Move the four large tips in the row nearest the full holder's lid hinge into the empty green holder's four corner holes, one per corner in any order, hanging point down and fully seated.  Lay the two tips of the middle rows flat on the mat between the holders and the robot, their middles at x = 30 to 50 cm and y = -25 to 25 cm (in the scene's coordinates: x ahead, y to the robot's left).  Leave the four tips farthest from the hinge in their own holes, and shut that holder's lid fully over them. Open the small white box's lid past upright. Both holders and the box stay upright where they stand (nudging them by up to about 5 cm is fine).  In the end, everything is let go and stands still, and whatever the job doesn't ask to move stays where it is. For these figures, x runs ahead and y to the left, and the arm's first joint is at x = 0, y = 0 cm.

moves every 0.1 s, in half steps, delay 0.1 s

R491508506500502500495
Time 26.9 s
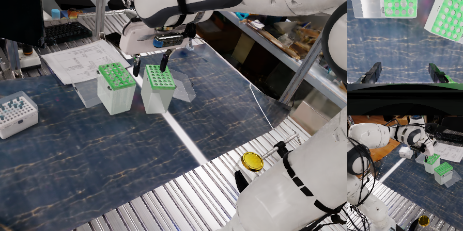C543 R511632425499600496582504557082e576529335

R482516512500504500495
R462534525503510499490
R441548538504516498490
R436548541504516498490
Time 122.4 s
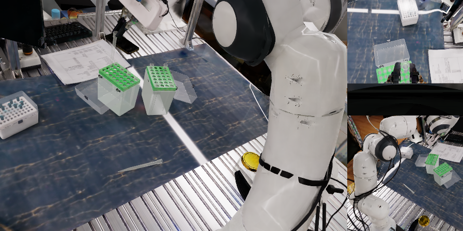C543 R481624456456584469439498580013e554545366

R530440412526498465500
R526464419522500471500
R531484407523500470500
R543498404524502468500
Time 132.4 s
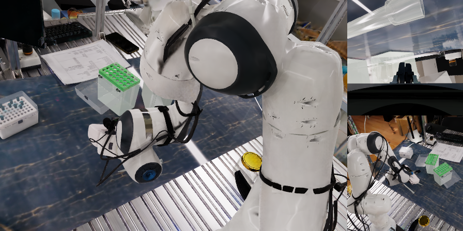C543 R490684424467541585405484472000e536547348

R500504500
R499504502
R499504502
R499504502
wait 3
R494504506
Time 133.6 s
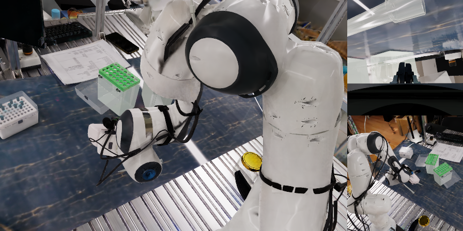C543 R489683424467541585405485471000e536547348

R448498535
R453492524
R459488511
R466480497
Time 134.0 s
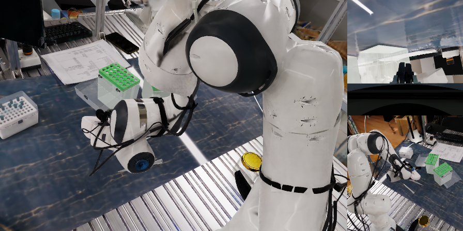C543 R483680428466540585406485470000e537547349

R470470487
R476450482499506502500
R477434477499506502500
R483416479497506501500
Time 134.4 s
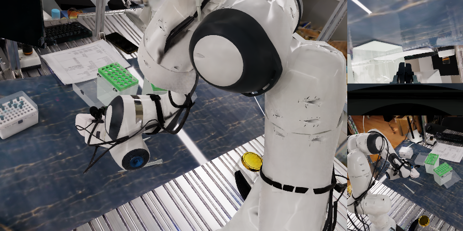C543 R479677427466541585406485469000e538545348

R487408479494506501500
R500402486493506500500
R511402491492508502500
R526406505490508501500
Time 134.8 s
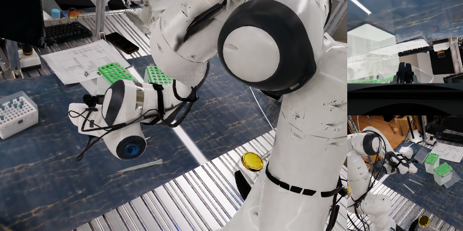C543 R475666425466542584406485469000e546540345

R535410516488508499500
R545422530488508499500
R550430541488510499500
R554446548487510498500
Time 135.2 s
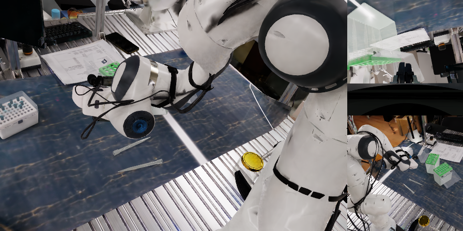C543 R478653429467546582406485470000e557534343

R555458554486508500500
R554472560486508500500
R550480565487506501500
R542494567490502501500
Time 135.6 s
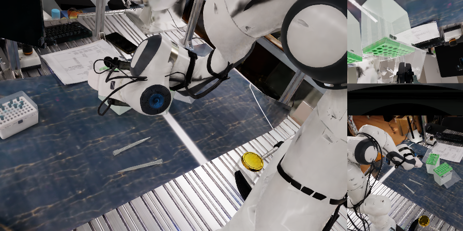C543 R488647436470552580405484474000e565532343

R534504561492502502500
R522510551493502503500
R512520544492502504500
R502526537495502504500
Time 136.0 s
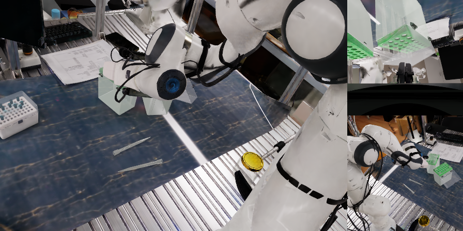C543 R496646444471554579404485475000e567532344

R498530535495504504500
R495532533495504504500
R494530530495504504500
R492524526495502504500
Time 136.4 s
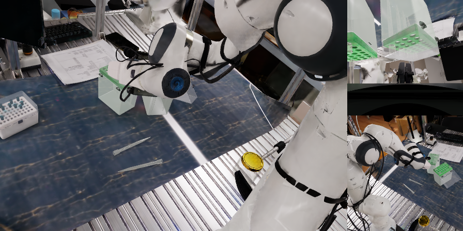C543 R498648447471555578404485475000e565533346

R492522526495502504500
R492522526497502505500
R492522526496504507500
R488522521497504505500
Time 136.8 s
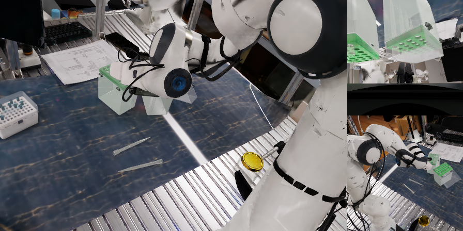C543 R500650449471555578404486475000e564534347

R486518517497504505500
R483516515497502505500
R482512512497502505500
R482512512497502505500
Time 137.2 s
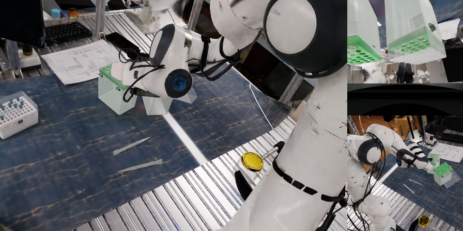C543 R500651450471556578404485475000e563534348

R482512512497504505500
R483512511
R487510508
R489508502
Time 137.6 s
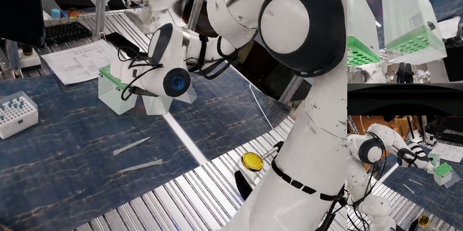C543 R499651451471556578404484476000e562535349

R493502500
R498500496
R503500495
R505500496
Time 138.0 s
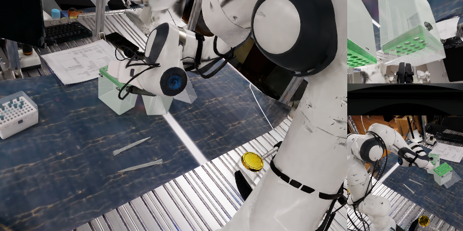C543 R498652452471556578404483476000e560536350

R505500496
R505500496
R505500496
R505500496
R505500496
R505500496
R500496486
R494492477
R479486452500498500500
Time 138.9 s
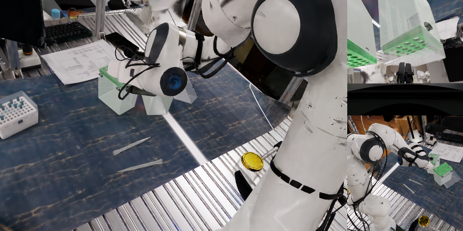C543 R497652452471556578404483477000e560535350

R466478429
R471478432
R464478428507490497500
R461480428512486496500
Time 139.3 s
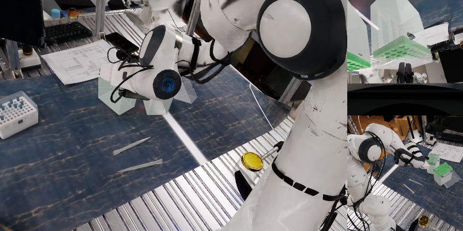C543 R492652444470558576405482476000e561535347

R459482432514484497500
R450486428517482497500
R446490426517478497500
R442490428519476496500
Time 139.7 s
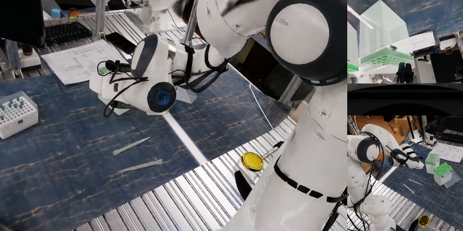C543 R485653433464556575407484468000e561534344

R440494431519474496500
R437498436519474496500
R437502443519474496500
R433514453518476498500
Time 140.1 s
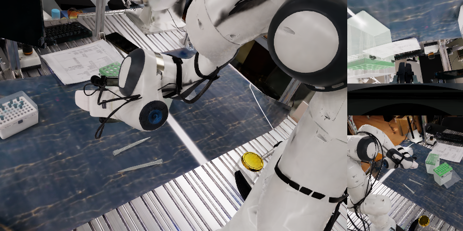C543 R476655422457553573411487457000e559534342

R427530461517478497500
R424542466514482497500
R418552472513482499500
R410556473513482499500
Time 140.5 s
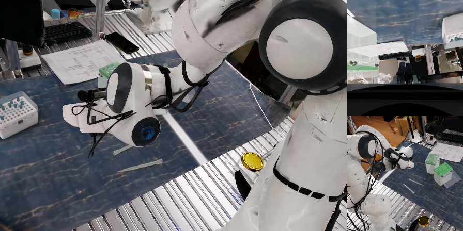C543 R469659414451550572415491448000e554536342

R405556477512484501500
R402558478511484502500
R402558478509484501500
R403558476509484501500
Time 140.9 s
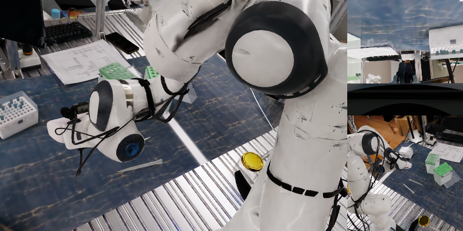C543 R458668409447548570419495442000e544541343

R403558476509484501500
R403558476509482504500
R403556476509482504500
R406556478508484503500
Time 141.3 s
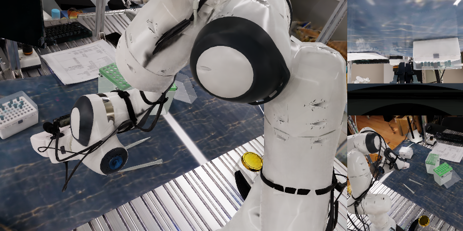C543 R448677404443546568423498436000e534547344

R410552483508486503500
R417544488508488503500
R429534491508488503500
R440526500508490503500
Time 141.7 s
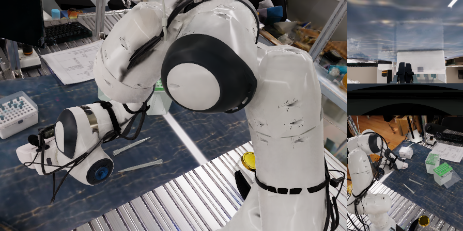C543 R438685400439545565426499432000e526555345

R447518508506492502500
R453512512506494502500
R456510512506494502500
R462510510506494502500
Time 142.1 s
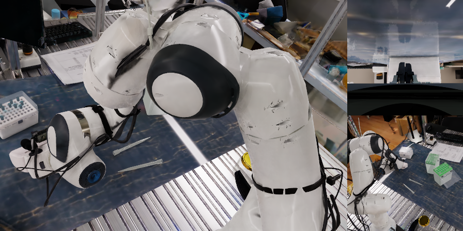C543 R433688400438544565427499431000e522559345

R466508508504494501500
R466506511504494501500
R467506514504494501500
R469504513504494501500
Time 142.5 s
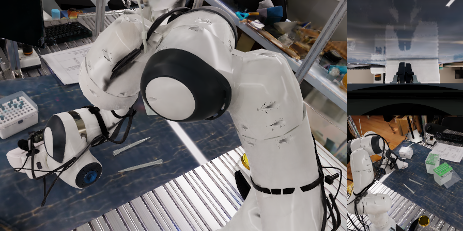C543 R431690401437544565428499431000e521561346

R473504511504496501500
R479502510
R482500509
R482496509
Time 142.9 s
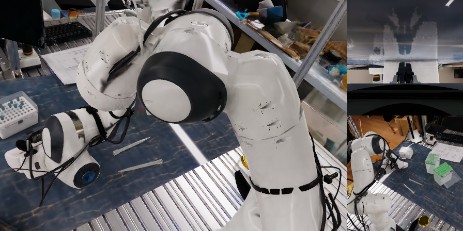C543 R430691401437544564428499430000e520563346

R483496508
R484496509
R489500505
R495502504
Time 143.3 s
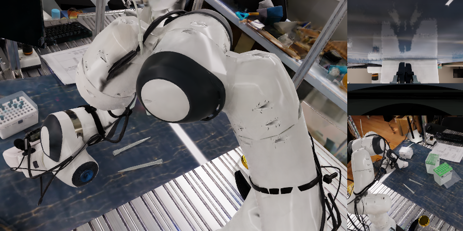C543 R428690402436543564429500430000e520563347

hold
hold
hold
R499496497
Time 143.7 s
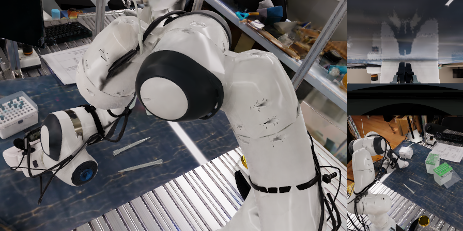C543 R427691403436543564429500429000e520564348

R501496498
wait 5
R500496500
R498496503
R491492506
R485488512
R481482514
R482480517
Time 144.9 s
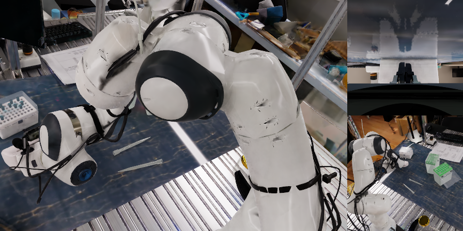C543 R426690403436542564429500429000e520564348

R484478516
R489478517
R490474515
R493470514
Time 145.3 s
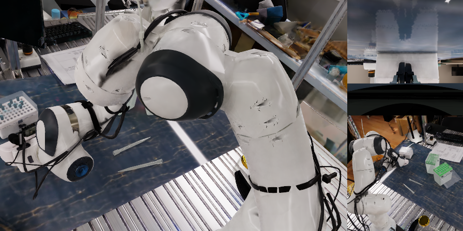C543 R423687404435541564430500429000e520564348

R493462514
R493456514
R488450518
R484448523
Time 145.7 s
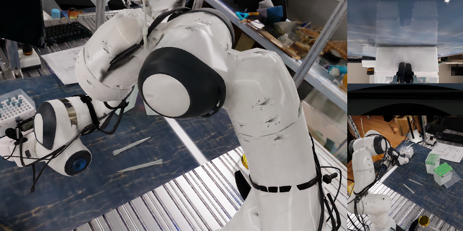C543 R421684406435541564430501428000e521563349

R477442530
R473440537495504497500
R466438540495504497500
R462438542495504497500
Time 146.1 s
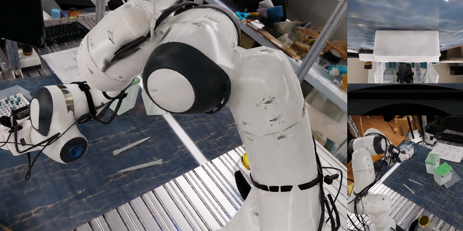C543 R417676410434541563431501428000e522561349

R458444544496506499500
R454448544496506499500
R450462546496504499500
R444476547494504498500
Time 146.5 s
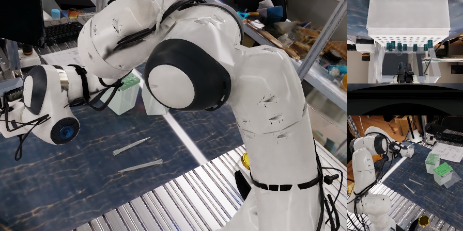C543 R411667416435540564431501428000e523561351

R441498549494504498500
R442516548494504498500
R447526539494502498500
R452530533494502498500
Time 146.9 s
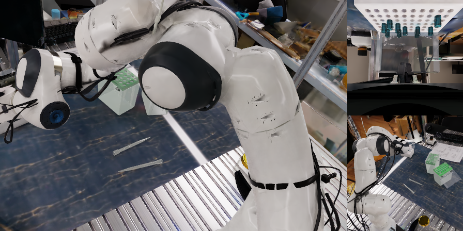C543 R405664422435540564430501428000e521565354

R458528527494502498500
R463522523494502498500
R468516519
R472514517
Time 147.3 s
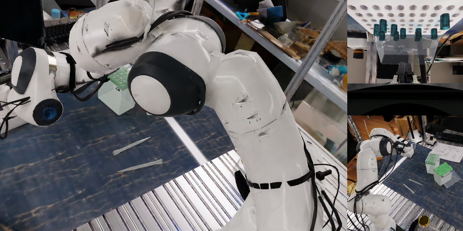C543 R400667425435541564430501429000e518571356

R476510515
R477510513
R477512513
R479512513
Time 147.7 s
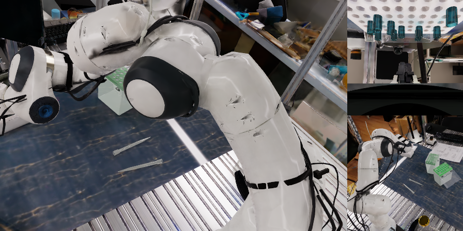C543 R398667427435541564430501429000e517574357

R482512509
R486510507
R489508505
R491506503
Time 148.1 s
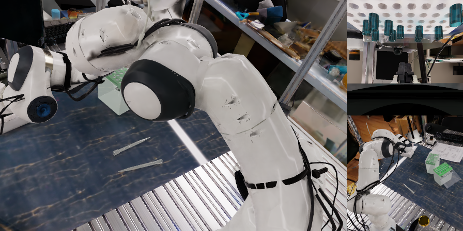C543 R396668428435541564430502429000e516576358

R491506503
R491504503
R493504503
R497504501
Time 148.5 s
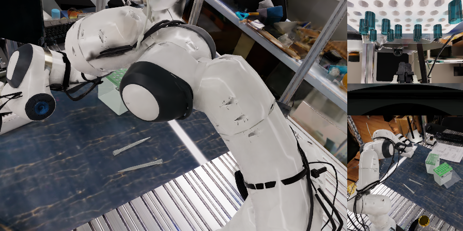C543 R396669429436543564430500429000e516577358

hold
hold
hold
hold
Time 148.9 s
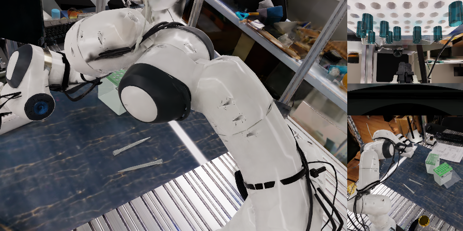C543 R395669429436543564430500429000e515578358

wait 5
R508494491
R517490482
R539480463
R560470446
R561468449
R572454447502502501540
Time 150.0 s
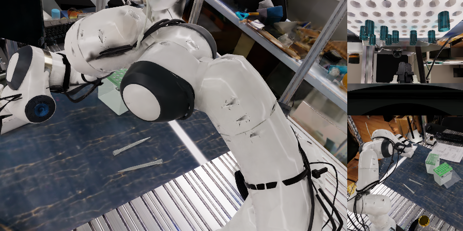C543 R397669425436544563430500429000e517574357

R582444446502500504540
R579448454502500504540
R591438450502500504540
R599428449502500504537
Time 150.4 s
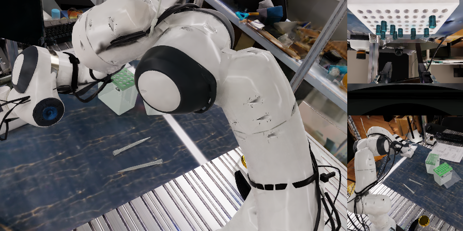C543 R405664420437544564429501429052e521564353

R604420445502500504520
R608416443502498504506
R594428450
R578442459504498505500
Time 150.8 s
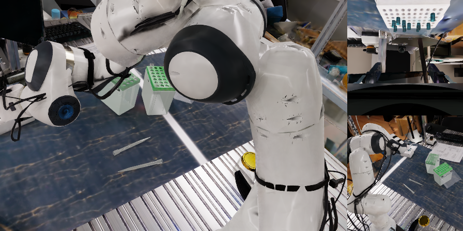C543 R416655414437545564429501430080e530553349

R553464471504498505500
R533480479504498505500
R520490485504498505500
R513494487504498505500
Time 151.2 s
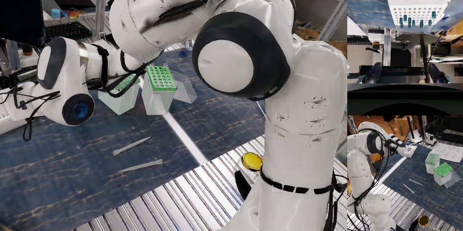C543 R423650412438545564429501430081e536546346

R511492488503498507500
R511492488503498507500
R509490489
R508490491
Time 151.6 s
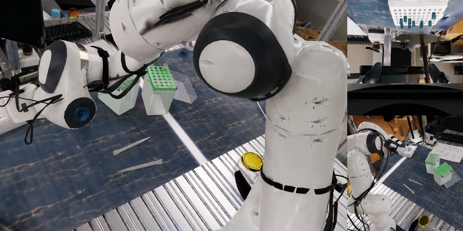C543 R423650411437543564429500430081e537546345

R506490494
R502494497
R500498500
hold
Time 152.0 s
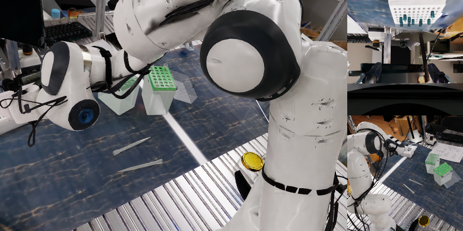C543 R425648410436542564429500430081e538544345

R497504501
R496504502
R496504502
R496504502
R496504502
R496504502
R496504502
R496504502
R496504502
R496504502
R496504502
R496504502
R496504502
R496502502
R496500502
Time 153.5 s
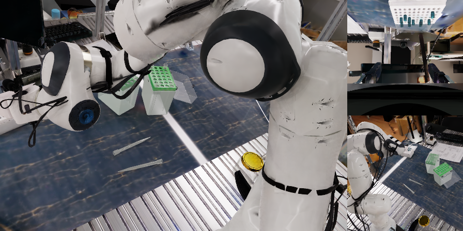C543 R425649410436542564429500430081e538544345

R496500502
hold
hold
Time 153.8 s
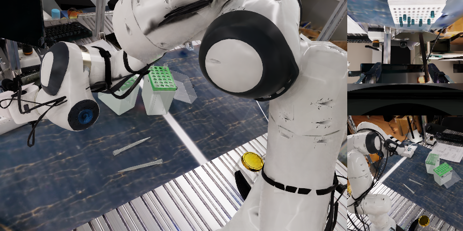C543 R424649410436542564429500430081e538545345

done
